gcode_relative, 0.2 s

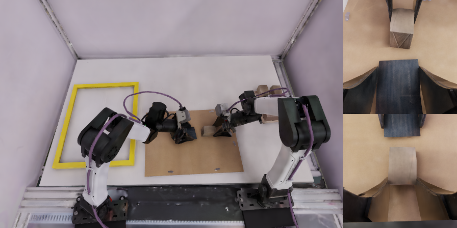R 293 -169 27, -2 88 -48, 100 1 -1, 39. L 297 -60 25, 2 -95 -32, -100 -4 8, 65. Camera -98 30 856, 51 -1 -86, -7 -100 -3

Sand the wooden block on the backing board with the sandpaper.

T1 G91 G1 X-0.9 Y0.5 Z0.0 A0.0 B0.0 C0.0 S0.0
T2 G91 G1 X-4.2 Y-2.3 Z6.4 A-0.3 B-0.5 C0.0 S23.6
